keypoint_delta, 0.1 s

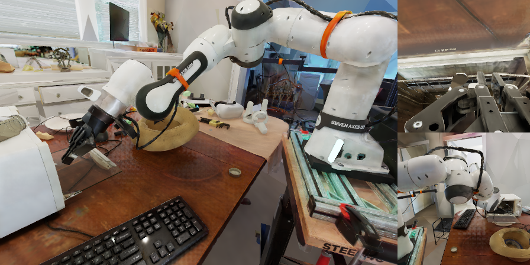R -348 319 468, -52 73 -44, 64 -1 -77, 15. Camera 421, 3 41 91, 100 -8 0

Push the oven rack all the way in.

R513515511514485456512485475
